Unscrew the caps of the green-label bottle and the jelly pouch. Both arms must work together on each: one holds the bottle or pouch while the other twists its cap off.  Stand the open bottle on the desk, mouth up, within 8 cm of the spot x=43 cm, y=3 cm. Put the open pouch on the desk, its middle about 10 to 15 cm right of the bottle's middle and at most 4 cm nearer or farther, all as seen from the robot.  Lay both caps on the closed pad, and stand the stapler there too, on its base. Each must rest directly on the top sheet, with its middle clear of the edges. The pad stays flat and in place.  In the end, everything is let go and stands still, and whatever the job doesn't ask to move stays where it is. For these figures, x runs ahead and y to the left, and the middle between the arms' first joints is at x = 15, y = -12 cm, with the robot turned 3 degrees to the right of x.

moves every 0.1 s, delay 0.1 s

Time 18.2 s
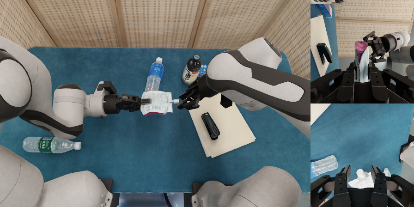C569 R526668317440579487468462413040e585555226 L497671317599490501490401500018e426564278

R502500500470519523500
R502500501471520523500
R502500503471520522500
R501500502471520522500
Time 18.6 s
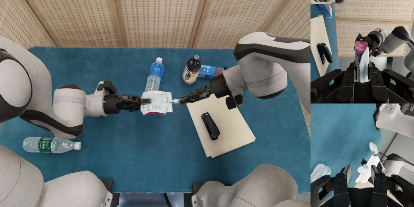C569 R527668317413546482467418453040e573554245 L497671317599490501490401500018e426564278

R502500504471521522500
R503501503471521523500
R502499502485512514500
R500499502498503504500e505502504
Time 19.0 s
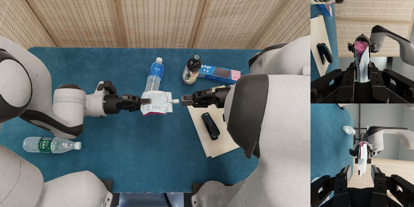C569 R528669317401512498488401499040e552561268 L497671317599490501490401500018e426564278

R496495503e510493490
R499495501
R502500498
hold
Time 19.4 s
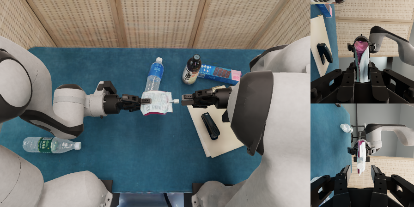C569 R528668318401511499489401500040e553561268 L497671317599490501490401500018e426564278

hold
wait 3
R494501500
R488503499
R484504500500500500493
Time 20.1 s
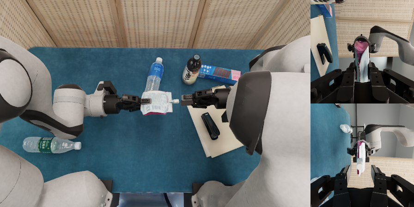C569 R527668317401510498490401500040e553561268 L497671317599490501490401500018e426564278

R484503500500500499493
R492501501500501500462
R498500501500501500467
R501501501500501500470
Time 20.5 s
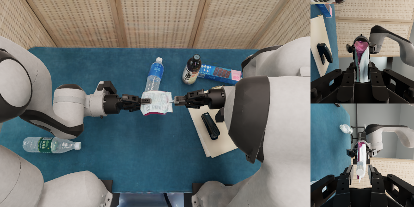C569 R522669317401511497489401500029e552560267 L497671317599490501490401500018e426564278

R500501501500500500479
R500500500524497501485
R500500500545495501485
R501500499531497501485
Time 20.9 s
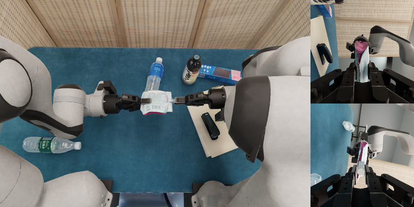C569 R522669317401511498490404475015e552560267 L497670317599489502489401500018e426564278

R501500499532497501490
R501500500545495501490
R500500500530497501490e510497497
R501500500532497501490e512497497
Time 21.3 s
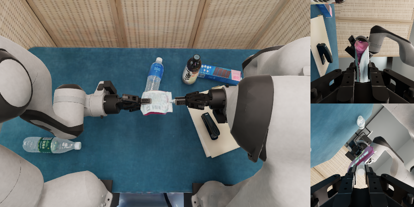C569 R522669317401510498494430428015e553560267 L497671317599490502490401500018e426564278

R501499500546496501490
R501500500530497500490
R500500500532497501490
R500500500546495501490
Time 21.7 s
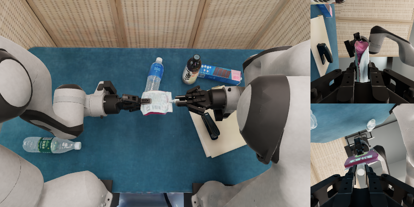C569 R523669317401511498499476403015e556560266 L497671317599490502490401500018e426564278

R501500500531497501490
R501500499532497501490
R500499500546495501490
R500500500531497501490
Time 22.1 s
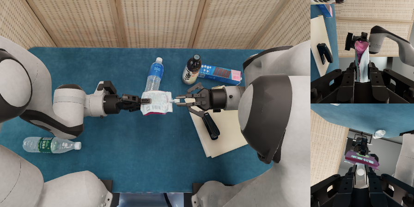C569 R523669317401511498506534406015e557559266 L497671317599490502490401500018e426564278

R501500500532497501490
R501500500545496501490e509498497
R501500500530497501490e509498497
R508499500508499500490
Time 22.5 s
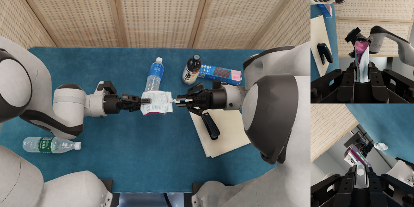C569 R523669317401510498509578438015e558559266 L497671317599490501490401500018e426564278

R513498501
R517498501
R518498501
R510500500
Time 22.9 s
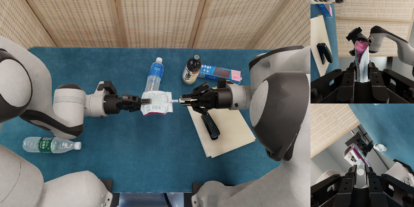C569 R528668318401511498510580441015e561559266 L497671317599490501490401500018e426564278

R502500500
hold
hold
hold
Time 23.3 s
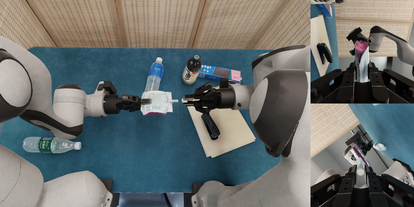C569 R530668317401510498510580441015e561559266 L497671317599490501490401500018e427564278

hold
R512507503498504491490 L496511497499500508490
R522513506495507482490 L492522494499500515490
R532514507493509474490 L490527491500500520490
R534515507492509471490 L491527490500500520490
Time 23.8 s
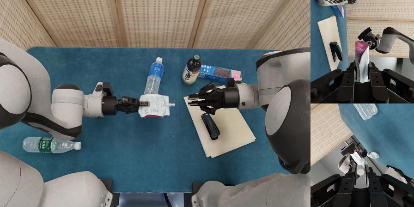C569 R537672320404529504520574436015e565556258 L495677315600505502505400500018e428561274

R536520509492510469490 L491530490499500520490
R534520508491510470490 L491529491499500519490
R535521507491509470490 L492529493499500520490
R536521508491509470490 L492529493499500520490
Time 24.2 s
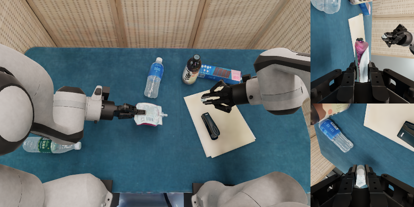C569 R551679324424564511536555425015e576552238 L490688312595531501531405500018e433558267

R537520508491510470490 L496525495500499514490
R537520508491510469490 L498522496500499507490
R537520507491510469490 L499522499
R537521508491510469490 L499522501
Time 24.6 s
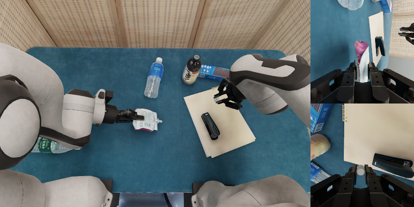C569 R569689328467594508542522412015e572552239 L488700309586550501550414501018e436557266

R531525506492508475490 L501519502500500502518
R524530506494506481490 L501517501500500506518
R513536504497503491490 L500514500500500510534
R505539503500500497490 L502510500499500511526
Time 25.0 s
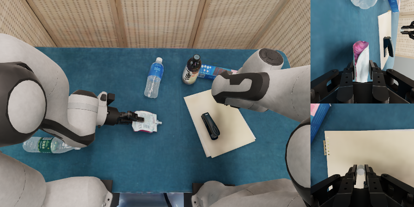C569 R581701330499600500536500407015e565554253 L487707309583555501555417501030e436560272

R500531502 L496506501500499513522
R500523503 L491503500500499514513
R500513503 L490502498499500514508
R501512501 L489503499499500514500
